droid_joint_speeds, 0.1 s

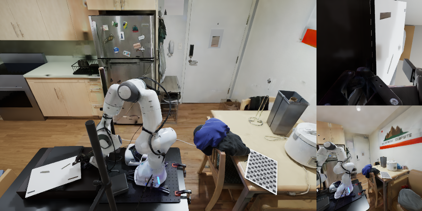R joints 115 22 50 -147 148 140 -96, 27 537 96, -25 86 -44, -12 42 90, 58. Camera -669 11 1017, 84 -3 -54, -3 -100 0

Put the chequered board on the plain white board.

[-0.26, -0.78, 0.47, -0.18, -0.24, 0.22, 0.86, 0.44]
